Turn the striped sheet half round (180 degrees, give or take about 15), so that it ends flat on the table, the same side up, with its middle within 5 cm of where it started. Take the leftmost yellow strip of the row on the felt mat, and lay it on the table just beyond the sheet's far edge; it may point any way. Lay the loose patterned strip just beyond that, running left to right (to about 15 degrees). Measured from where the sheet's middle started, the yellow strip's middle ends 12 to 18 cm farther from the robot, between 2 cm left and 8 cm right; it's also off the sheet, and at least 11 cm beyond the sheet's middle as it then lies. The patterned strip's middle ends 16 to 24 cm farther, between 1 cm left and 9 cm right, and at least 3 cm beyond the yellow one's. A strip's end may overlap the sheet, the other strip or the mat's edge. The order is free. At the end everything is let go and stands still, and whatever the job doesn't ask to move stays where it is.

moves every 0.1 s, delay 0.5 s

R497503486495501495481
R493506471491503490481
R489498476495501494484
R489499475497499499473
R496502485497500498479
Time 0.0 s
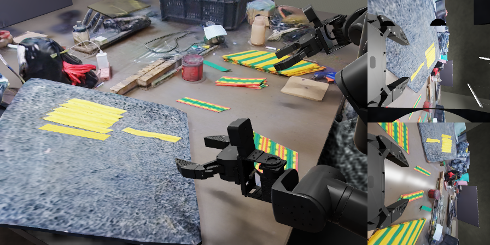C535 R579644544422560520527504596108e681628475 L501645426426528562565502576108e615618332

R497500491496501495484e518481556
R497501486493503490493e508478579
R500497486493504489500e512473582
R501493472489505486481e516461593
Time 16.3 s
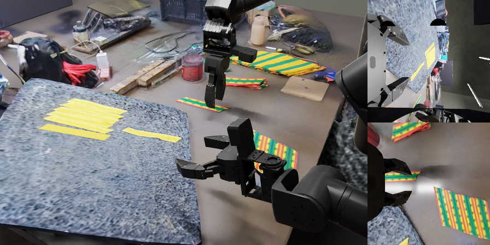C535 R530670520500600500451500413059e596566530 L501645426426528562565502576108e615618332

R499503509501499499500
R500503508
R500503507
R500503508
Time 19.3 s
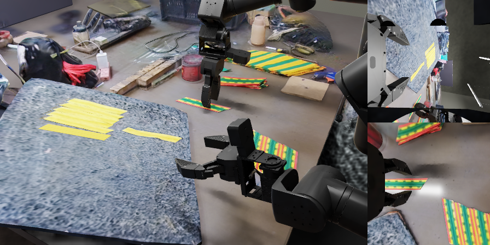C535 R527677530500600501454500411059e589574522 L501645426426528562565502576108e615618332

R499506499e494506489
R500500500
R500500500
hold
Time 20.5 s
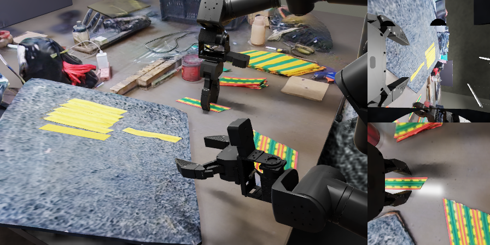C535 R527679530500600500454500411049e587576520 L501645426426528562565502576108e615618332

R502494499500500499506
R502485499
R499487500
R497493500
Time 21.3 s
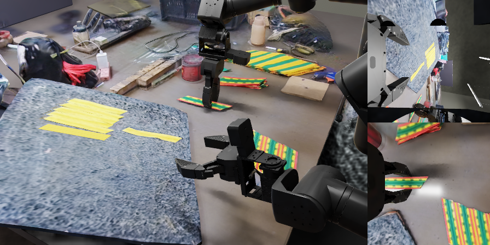C535 R527675530500600501453501411046e588574521 L501645426426528562565502576108e615618332

hold
hold
hold
hold
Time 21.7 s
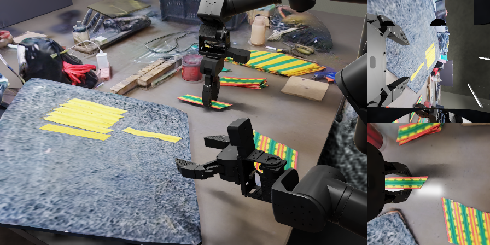C535 R527676530501600501454501411046e589573522 L501645426426528562565502576108e615618332

R500478493500492500500
R500456486500484500500
R497456483500481501500
R498469482500481501500
R500484485500480500500
R499492488500480501500
R499496489500481500500
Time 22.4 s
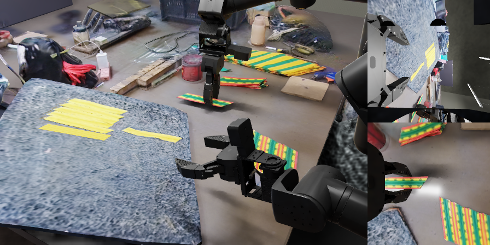C535 R528667527501600500464501407046e589569523 L501645426426528562565502576108e615618332

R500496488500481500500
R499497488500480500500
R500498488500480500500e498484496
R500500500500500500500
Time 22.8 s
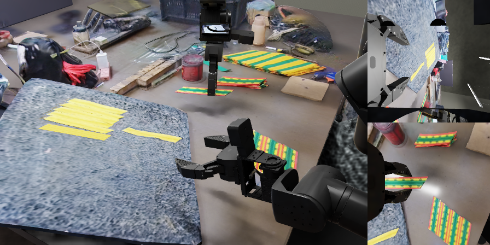C535 R527659522499600501491501400044e588561523 L501645426426528562565502576108e615618332

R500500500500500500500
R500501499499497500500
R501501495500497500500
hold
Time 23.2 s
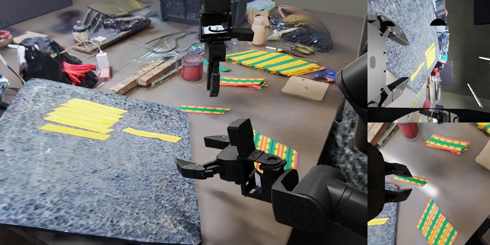C535 R527658517499600499518499402043e587559522 L501645426426528562565502576108e615618332

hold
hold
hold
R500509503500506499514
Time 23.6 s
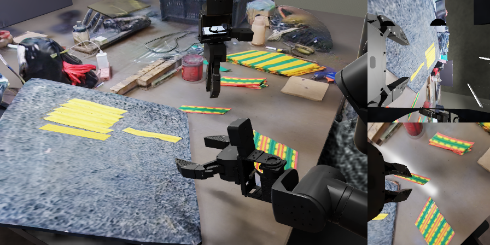C535 R527658517499600499518499402043e587557521 L501645426426528562565502576108e615618332

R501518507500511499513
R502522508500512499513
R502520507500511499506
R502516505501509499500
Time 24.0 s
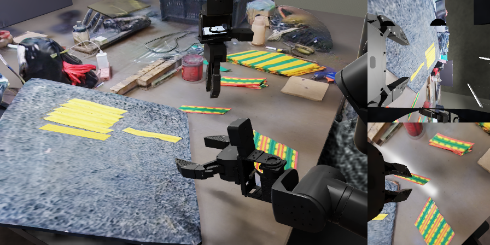C535 R527658517499600499518499402043e587558521 L501645426426528562565502576108e615618332

R502510502501504499500
R501508501500503499500
R501508502500504500500
R502509503500504500500e499501499
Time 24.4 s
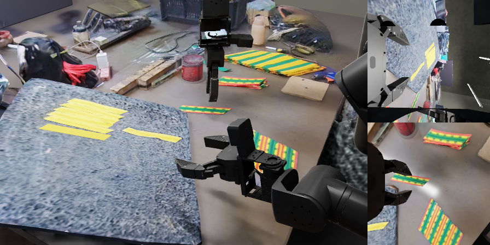C535 R527665520499600499502499400056e586562521 L501645426426528562565502576108e615618332

R502508503500504499500e498501498
R502506506502503499500
R501506502501504499500
R502507501500504499500
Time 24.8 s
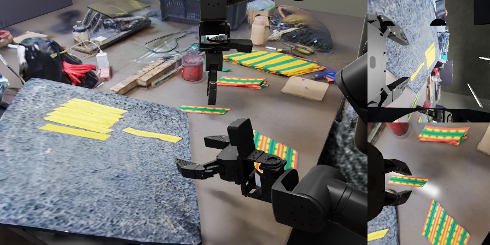C535 R527668521499600500496500400057e586565520 L501645426426528562565502576108e615618332

R501505501
R501503500
hold
R502501500
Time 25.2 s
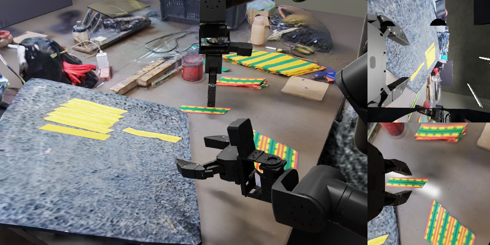C535 R527671522500600500490500401057e586566520 L501645426426528562565502576108e615618332

R502501500
hold
hold
hold
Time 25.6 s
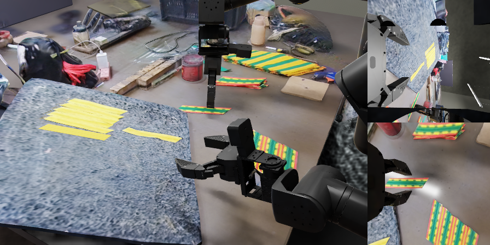C535 R527672523500600500488500401057e585567519 L501645426426528562565502576108e615618332

hold
R500503499
R500505499
R500506500
R499506501500499501500
R499506501
R500506501
R500506502
R499507502
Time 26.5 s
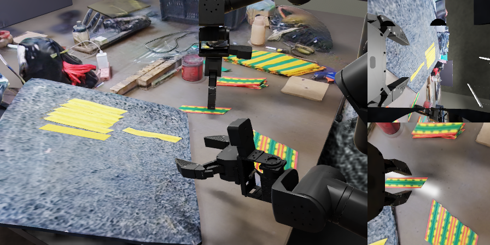C535 R528673522501600500488500401057e585568519 L501645426426528562565502576108e615618332

R499506500
R499506500
R499506501
R499506501
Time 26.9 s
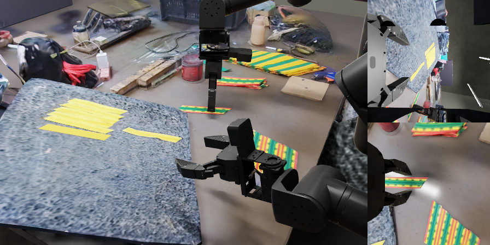C535 R528676522500600500489500401057e585569519 L501645426426528562565502576108e615618332

R499506501
R499506501
R500500500
R500500500
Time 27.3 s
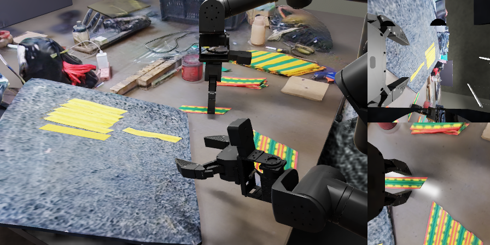C535 R528678522500600500489500401057e585570518 L501645426426528562565502576108e615618332

hold
hold
R500500500499500500484
R500500500499500500484
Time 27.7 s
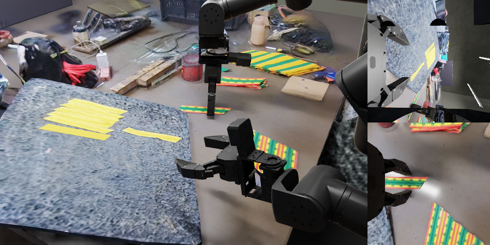C535 R527679522500600500489500401058e584571517 L501645426426528562565502576108e615618332

R500501500500500500487
R500502498500500500494
R500502498
R500503498
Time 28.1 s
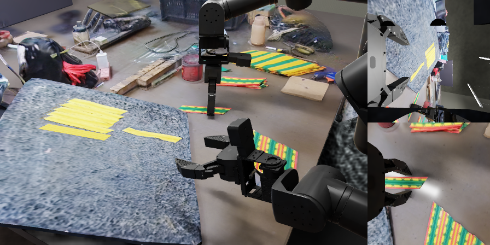C535 R527679522500600500489500401055e585571517 L501645426426528562565502576108e615618332

R500503498
R500494498500500500506
R500484498
R499486499
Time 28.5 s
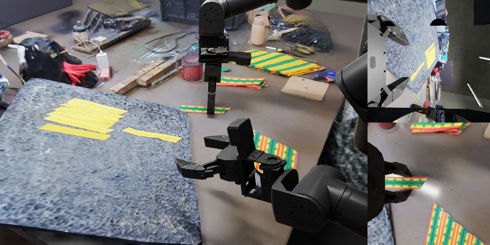C535 R527679523500600500489500401046e585570517 L501645426426528562565502576108e615618332

R497493502
hold
hold
R500476499500499500500
R500453497500497500500
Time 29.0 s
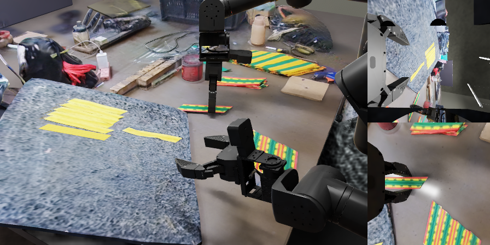C535 R528675522500600500489500401046e585569518 L501645426426528562565502576108e615618332

R495458493500491502500
R496476490500486501500
R500491488500483500500
R498497490500482501500
R498502489500481501500
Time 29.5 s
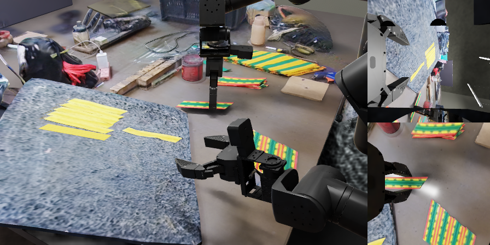C535 R529667521501600500491500400046e586565520 L501645426426528562565502576108e615618332

R498503490500481500500
R499505489500481500500
R500507489500480500500
R501508489500480500500
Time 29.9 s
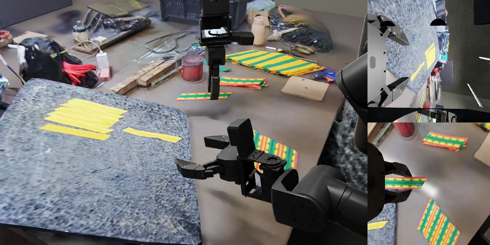C535 R528662518500600500514500401046e586558520 L501645426426528562565502576108e615618332

R500508489501481500500
R500508489501481500500
R500508488500481500500
R501508489500481500500
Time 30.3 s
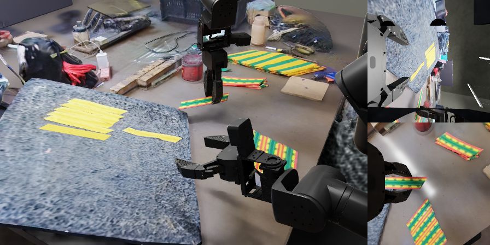C535 R527664514500600499540499409046e586556520 L501645426426528562565502576108e615618332

R501508490501481500500
R501511490501483500500
R500512490500486500500e500510501
R501512492500489500500e501512503
